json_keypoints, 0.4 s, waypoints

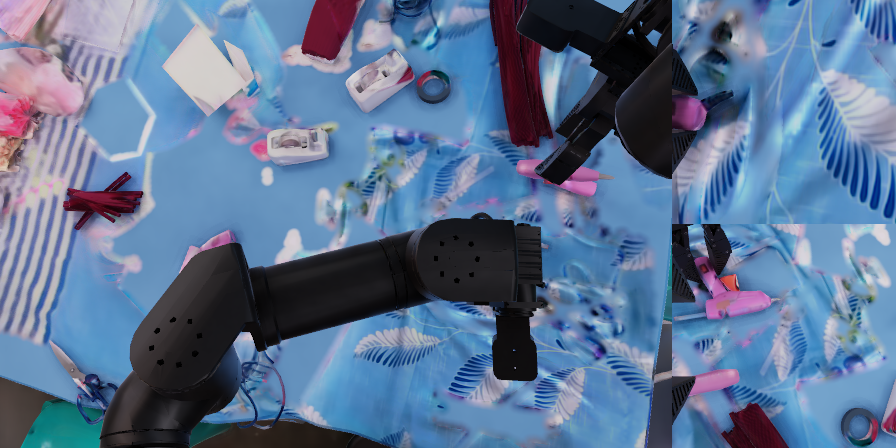R 558 -99 201, -6 30 -95, 87 -45 -20, 58. L 424 -33 19, 14 -2 -99, 0 100 -2, 26. Camera 310 2 852, 23 25 -94, 5 -97 -24
{"right": {"points": [565.3, -135.2, 314.8, 523.9, -81.9, 208.3, 591.5, -117.0, 192.8]}, "left": {"points": [406.8, -30.8, 137.6, 424.1, -9.8, 18.5, 424.3, -56.1, 19.4]}}

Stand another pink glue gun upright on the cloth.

{"right": {"points": [555.9, -133.6, 322.7, 500.5, -53.1, 242.8, 557.6, -89.9, 204.3]}, "left": {"points": [376.1, -4.9, 234.8, 421.1, -14.9, 122.7, 422.5, -47.1, 131.1]}}
